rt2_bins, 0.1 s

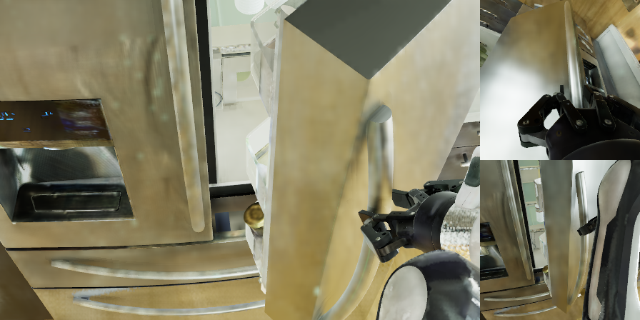R 336 -224 611, 55 36 -75, -56 83 0, 45. Camera -59 -47 1414, 50 0 -87, -1 -100 0

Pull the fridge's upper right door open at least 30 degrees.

0 124 125 129 128 128 128 7
